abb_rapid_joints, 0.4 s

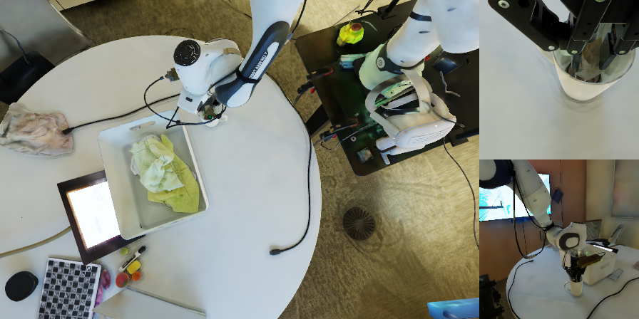R joints -18 45 10 -103 -11 147 -92, 630 -93 98, -2 1 -100, 100 0 -2, 25. Camera 631 281 949, -6 -18 -98, -95 32 0
MoveAbsJ [-18.0,45.3,9.7,-102.8,-11.3,146.5,-91.8], vmax, fine, tool0;
g_MoveTo 25.4;

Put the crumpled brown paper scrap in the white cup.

MoveAbsJ [-17.5,45.4,9.0,-103.3,-11.2,148.2,-91.8], vmax, fine, tool0;
g_MoveTo 41.3;
